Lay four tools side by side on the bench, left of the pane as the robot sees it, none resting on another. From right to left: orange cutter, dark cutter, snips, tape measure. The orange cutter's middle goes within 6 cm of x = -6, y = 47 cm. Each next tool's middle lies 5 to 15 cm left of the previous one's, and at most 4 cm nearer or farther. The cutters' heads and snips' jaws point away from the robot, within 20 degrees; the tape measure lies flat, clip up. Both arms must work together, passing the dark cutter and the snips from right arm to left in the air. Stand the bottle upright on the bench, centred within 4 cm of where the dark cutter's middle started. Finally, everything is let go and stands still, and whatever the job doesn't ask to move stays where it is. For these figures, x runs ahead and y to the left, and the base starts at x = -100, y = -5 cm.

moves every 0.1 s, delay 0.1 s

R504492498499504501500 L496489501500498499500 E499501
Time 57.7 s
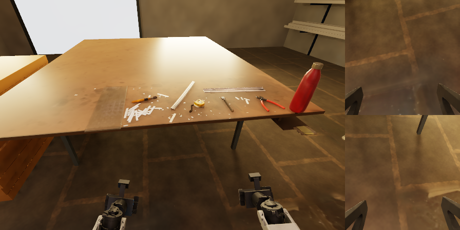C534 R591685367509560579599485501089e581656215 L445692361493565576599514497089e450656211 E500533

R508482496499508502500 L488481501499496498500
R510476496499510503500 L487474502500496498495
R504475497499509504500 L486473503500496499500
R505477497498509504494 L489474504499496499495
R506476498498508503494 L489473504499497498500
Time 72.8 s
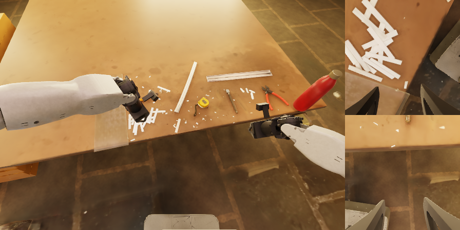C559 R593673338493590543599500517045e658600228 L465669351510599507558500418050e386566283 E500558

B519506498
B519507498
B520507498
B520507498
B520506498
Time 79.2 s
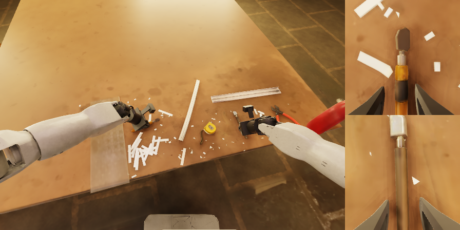C559 R592701353493590543598499519036e645610243 L466701359539590521547500412037e390597272 E500558

hold
hold
hold
R500499500500499501464 L500499499500501500464
R500499500500499501464 L500499499500501500464
R502499500500500499479 L500499500500500500479
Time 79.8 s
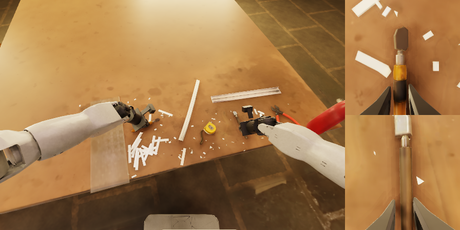C559 R591702353491590542598501519018e645610243 L466701359539590520547500412018e390597272 E500558

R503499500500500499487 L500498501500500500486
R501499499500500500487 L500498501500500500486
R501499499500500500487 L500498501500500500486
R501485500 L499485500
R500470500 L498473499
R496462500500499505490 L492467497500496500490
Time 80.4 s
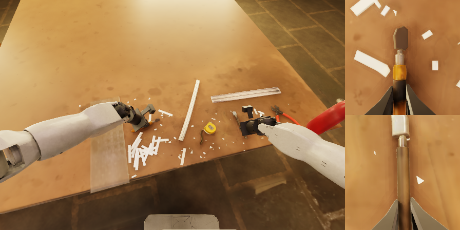C559 R590700352491590542598501519014e646610243 L466700357538590519546499411015e389597271 E500558

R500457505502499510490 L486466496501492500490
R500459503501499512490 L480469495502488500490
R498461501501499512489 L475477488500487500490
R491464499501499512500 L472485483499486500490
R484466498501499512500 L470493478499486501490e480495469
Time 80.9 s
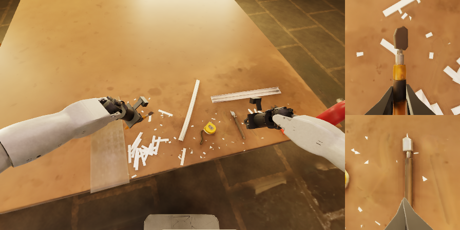C559 R588682353474587542596518521000e653602240 L459685357535589528561501421015e380591264 E500558

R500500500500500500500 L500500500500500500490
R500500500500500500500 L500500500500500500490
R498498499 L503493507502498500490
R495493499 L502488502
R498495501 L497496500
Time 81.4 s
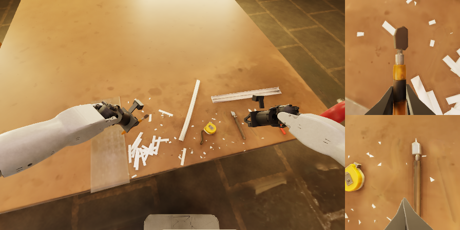C559 R586678352469586541595524521000e654600239 L456685353533590529567500426015e377592259 E500558

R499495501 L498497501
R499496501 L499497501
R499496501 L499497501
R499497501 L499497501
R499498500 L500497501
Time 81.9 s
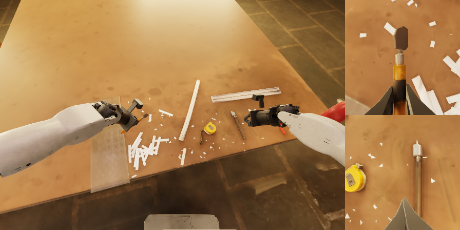C559 R586678352469585542595524521000e654600239 L455685353533590530567500426015e376591258 E500558

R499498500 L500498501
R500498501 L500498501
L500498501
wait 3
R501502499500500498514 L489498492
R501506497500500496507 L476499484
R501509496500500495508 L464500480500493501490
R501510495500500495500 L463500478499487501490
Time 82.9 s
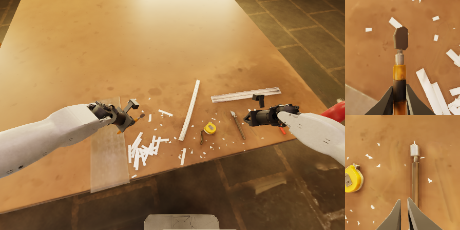C559 R587678353472586543595521521008e654600239 L449683352532589532568502427015e373589255 E500558

R500510495500500495507 L468504473498484499490
R499509496500500495506 L469504473498484499490
R498510496500500496508e499498505 L469503475499483500490
R498510496500500496506e499497506 L469502475499482500490
R501508499500500495509 L469501475499483500490
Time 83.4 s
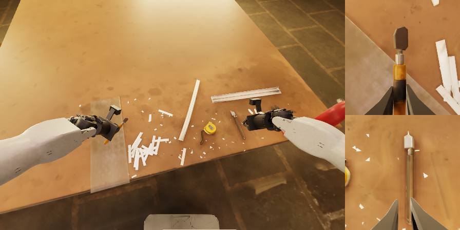C559 R587685349479588542597513521015e653601240 L433683342521589539586502449015e366583242 E500558

R503503504501501495506 L469502475499483500490
R500505503501501495508 L468501476499483500490
R498509499500500495506 L468501476499483499490
R498511498500500495509 L468500476499482500490
R499511499500500496506 L468500477499482500490
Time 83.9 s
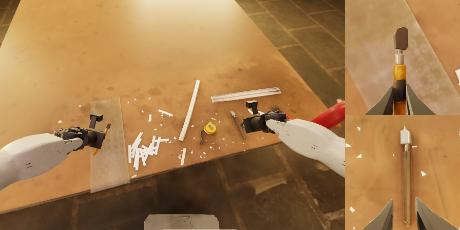C559 R588688350487589543598504520027e652603241 L417683332509589544598501479015e361577232 E500558

R499510500500500497507 L470500477499483500490
R500510500500500498505e498499506 L468501477499483500490
R499510500e498498506 L468502477499484500490
R500507503 L468502477499486500490
R501505507 L469504477499493500490
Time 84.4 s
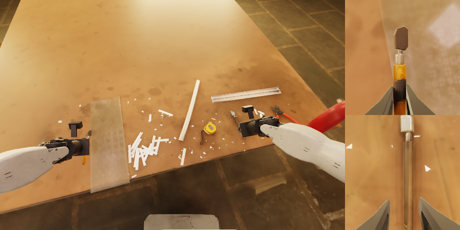C559 R588694348491590542598500520034e650604243 L401684323496590544600500509015e358570225 E500558

R499507505 L469507477
R498508504 L470513479
R498508503 L474518481
R498505502 L482514487
R499504502 L492514494
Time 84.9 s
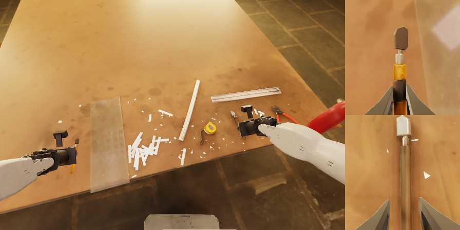C559 R588697351491590543598500520034e648606244 L389688314495590544599500513015e356565220 E500558

R499503503 L498517497
R499503503 L502518498
R498503502 L502516498
R498502501 L500511498
R499502501 L500510497
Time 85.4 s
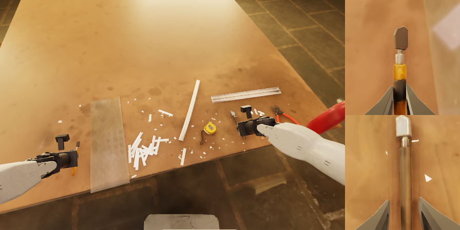C559 R588699352491590543598500519034e647607245 L388695314495590544599500513015e357568221 E500558

R499502502 L500509497
R499503502e499497506 L500509497
R498503502e499497506 L502509497e502509497
R499501504 L501509497e502509497
R500500504 L501510493
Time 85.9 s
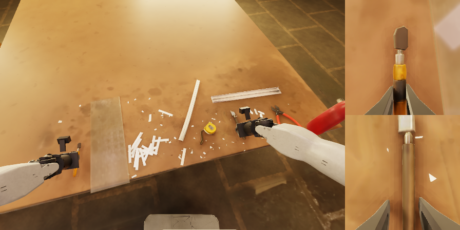C559 R588702352491590543598500520034e647607246 L387698314495589545599500513015e357571222 E500558

R499499502 L501509490
L501505492
L500501497
L500501497
hold
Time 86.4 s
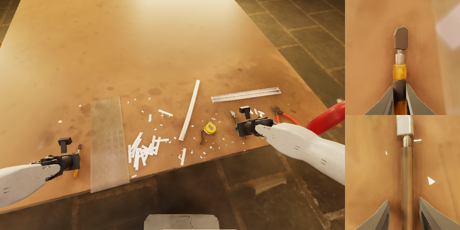C559 R588702352491590543598500520034e646607247 L388700313495590544599500513015e358573221 E500558

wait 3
R500500500
R500501500 L500500500
R500502500
R500502500 L500501500
R500503500
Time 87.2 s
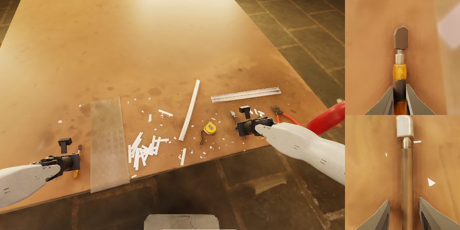C559 R588702353491590543598500520034e646607247 L388701312495590544599500513015e358573221 E500558

R500500500
L500500500
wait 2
R500501499500500500466 L500500500500500500522
R500501499500500500466 L500500500500500500522
R501500499500500500480 L500499500500500500518
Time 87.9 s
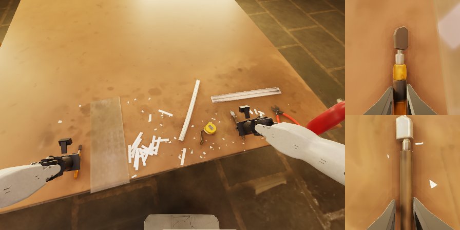C559 R587702353490589544598501520017e646607247 L388701313495590544599500513025e358573221 E500558

R502500499500500500487
R502500500500500500487
R501499500500500500487
hold
R501485500 L500485500
R501471500 L500472500
R497463499 L500463503502501495500
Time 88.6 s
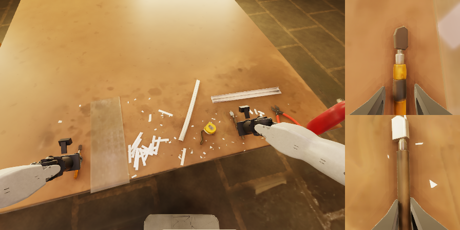C558 R586701353491590543598501520014e646607247 L388699312495590543599499512035e358572221 E500558

R497457504 L501462504503501490500
R494458504 L503464504504502487500
R488461500 L505464507505502486500
R480466497500499507490 L511466510505502486505
R476468497500498513490 L515468511504502486505
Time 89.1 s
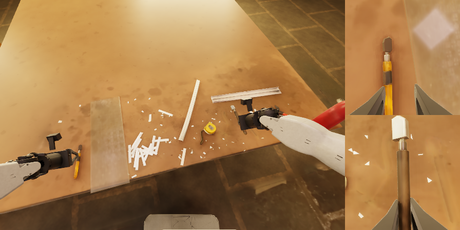C558 R582683352489590543598502519014e650602246 L391684312515587547597478508036e355559216 E500558

R475472497500498516490 L520472514505502486505
R474476495501498518490 L523476515505502485500
R470481495501499519490 L526480515504502485500
R468487492499498518490 L527483516504502485500
R466490492499498518490 L530486518505502485505
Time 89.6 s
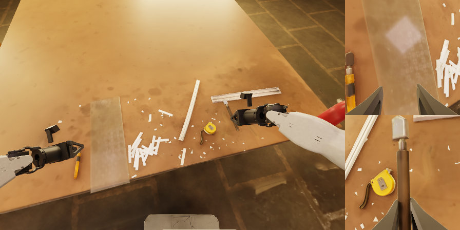C558 R568672351463582543593530523014e653600244 L403672318540576552588453502041e354556216 E500558

R465488494500498519490 L530489518505502485505
R465489494500499519490 L529492518504502485506
R463491493500499520490 L530491519504502485500
R462492492500498520490 L530491519505502485500
R463492492500498519490 L531491518505502485500
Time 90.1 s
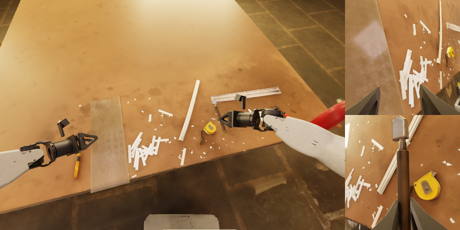C558 R552668347437566541577558526014e651604242 L419668325561558554572431493047e356565220 E500558

R464491494500498519490 L530492518504502485505
R464489495500498520490 L531491518505502484505
R463490495499499519490e481523495 L531490519505502484505
R463491495499499519490e479525495 L531492518504502485500
R460493492499498520490 L531492518504503485500e513533509
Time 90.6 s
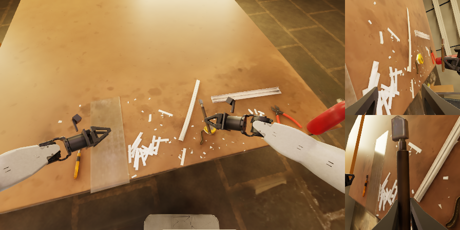C558 R535664345418542539553580528014e644612241 L434665333576534555550415485052e360577225 E500558

R461495490499498520490 L532491517504503485500e515534509
R462493493500498520490 L533493514504502484500
R463493494500498520490 L535504505502503484500
R463492496499499520490 L536503506502503484500
R462492496499499520490 L534496512503502484500
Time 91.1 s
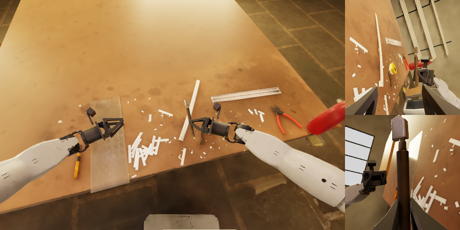C558 R517663342407512535523593529014e632624241 L449659341585508553524406475053e367592231 E500558

R461493495500498519490e461526497 L534494512504502485500
R462493495500498518490e459525497 L534494512504502486500
R461495494499499511490 L534496510502501491500
R461495495499500504490 L535496509500501497500
R462492496 L534495509e515517505
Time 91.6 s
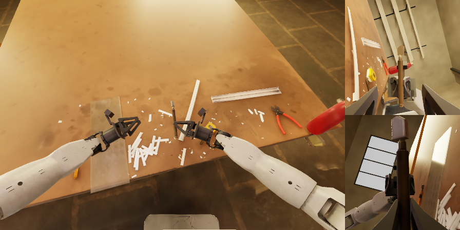C558 R499664339406490534500596528014e616635241 L466661344586488550503404471053e377606236 E500558

R465490499 L532493510e515516504
R478491499 L522495505
R491492500 L523500499
R500494502 L522502500
R502494503 L521498502
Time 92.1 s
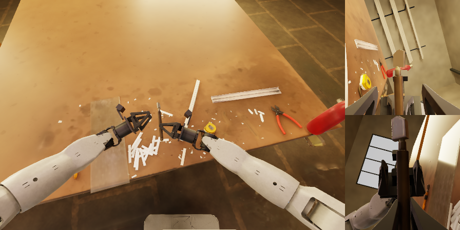C558 R486662337406488533498596527014e608638242 L477658348586487550503404471053e382612239 E500558

R503494503 L514496502
R503494503 L513496502
R502495503 L511498502
R501496501 L511498502
R500497500 L510498502
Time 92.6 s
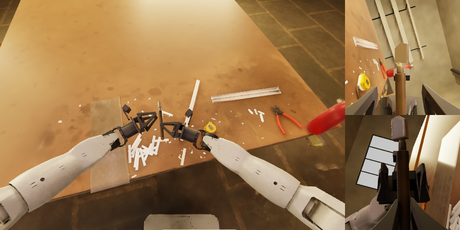C558 R487662338407488533498596528014e608638242 L483659348586488550503404471053e385615240 E500558

R500498500 L511497501
R500498500 L510498501
L509497502
R500498500 L508497502
L505497502
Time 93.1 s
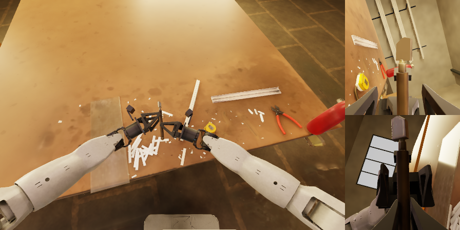C558 R487661338407488533498596528014e608638242 L487659348586488550503404472053e387616240 E500558

L502496502
L501497502501499500460
L501497502501499500460
L501497501500500500461
L501497501500500500481
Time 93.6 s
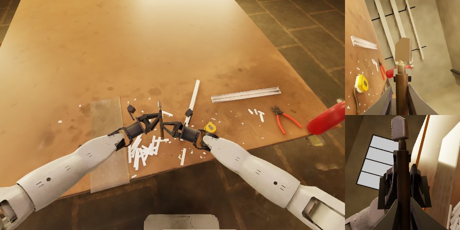C558 R487661338407488533498596528014e608638242 L488659348585487550503404471017e387617240 E500558

R499498499 L500499501500500500487
R499498500 L500499501500500500487
R499498500 L500498501500500500487
R499498499 L501498501
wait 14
R500499500500500500521
R500499501500500500521
R500499501500500500518
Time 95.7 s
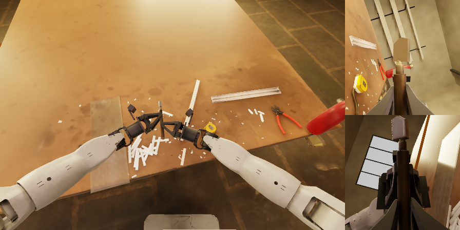C558 R487661338407488534498596529023e608638242 L488659349586487550503404471014e387617241 E500558

R501502501 L499498500
R501502501
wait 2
R515499502 L487499499
R529499503 L475498497
R538500505500500497500 L467501496499499504490
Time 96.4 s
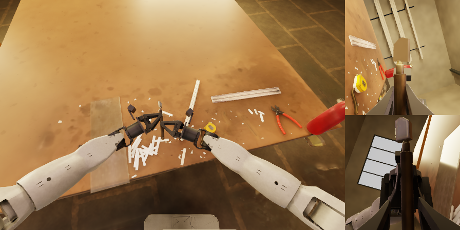C558 R489660338407486533496596529033e610637242 L487658348586486549502404471014e386616240 E500558

R542502506500500494500 L464502496498498508490
R539503504499499491500 L464501497497498511490
R537502503499499489500e526486494 L466499494497498512490
R537499505500499489500e524485495 L467500493497498512490
R538499505500499490500 L467501493496498512490e481477485
